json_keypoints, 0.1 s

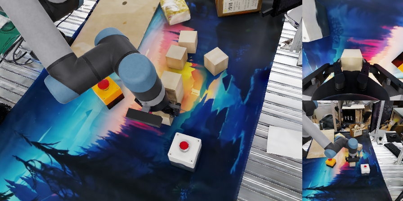R 588 -120 47, -2 19 -98, -100 -10 0, 54. Camera 853 -436 770, -37 39 -84, 88 45 -18
{"arm": {"points": [590.9, -143.3, 164.4, 625.0, -116.6, 46.6, 551.5, -123.9, 46.8]}}

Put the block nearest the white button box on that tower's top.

{"arm": {"points": [590.3, -146.2, 181.4, 604.5, -121.5, 63.6, 570.7, -124.8, 63.7]}}
